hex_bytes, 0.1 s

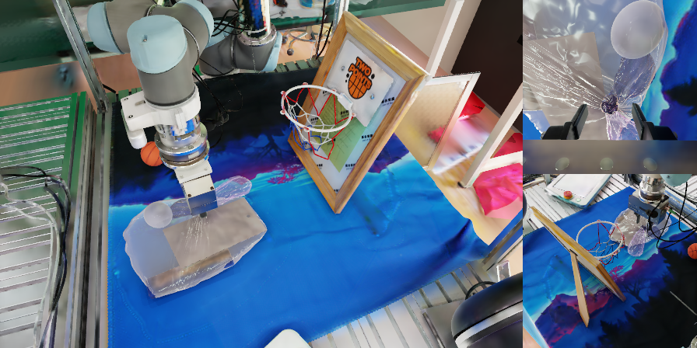R -143 593 452, 0 100 0, -41 0 91, 54. Camera 660, -2 75 67, 100 2 0

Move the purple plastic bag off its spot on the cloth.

8027FA80D80080080088C
